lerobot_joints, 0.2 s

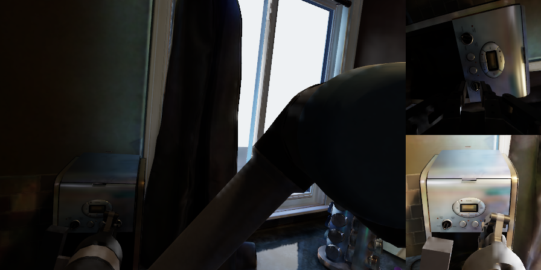R joints -123 -36 90 -212 -160 -58, 525 -459 244, -24 -96 -13, -22 -8 97, 22. Camera 593 74 510, -44 -89 -9, -90 44 9
{"j1.pos": -123.1, "j2.pos": -36.4, "j3.pos": 90.3, "j4.pos": -211.6, "j5.pos": -159.6, "j6.pos": -58.1, "grip.pos": 26}

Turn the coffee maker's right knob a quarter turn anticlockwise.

{"j1.pos": -124.4, "j2.pos": -37.2, "j3.pos": 92.1, "j4.pos": -212.9, "j5.pos": -158.5, "j6.pos": -74.5, "grip.pos": 25}
